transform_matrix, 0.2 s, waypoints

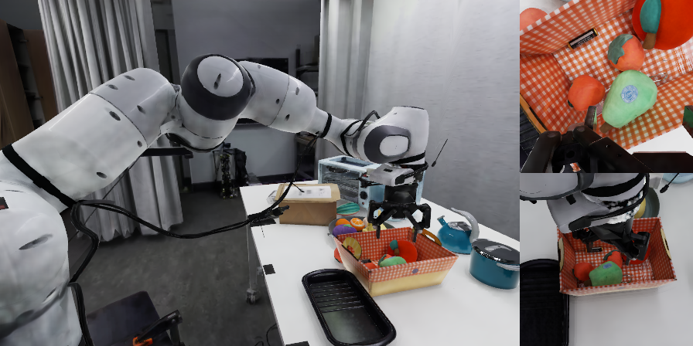R 744 -144 139, 0 0 -100, 59 -81 0, 83. Camera 84 -421 508, 58 77 -26, 79 -61 -4
matrix: 0.811 0.585 -0.002 0.744 0.585 -0.811 0.003 -0.144 0.000 -0.004 -1.000 0.139; gripper: 0.083

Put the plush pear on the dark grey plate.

matrix: 0.807 0.590 -0.001 0.745 0.590 -0.807 0.003 -0.145 0.001 -0.003 -1.000 0.135
